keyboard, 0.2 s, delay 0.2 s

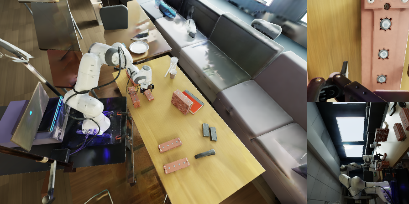R -58 1148 841, -2 100 -2, 90 3 42, 89. Camera 1173, 1 84 54, 100 -1 0

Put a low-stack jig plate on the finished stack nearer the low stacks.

-
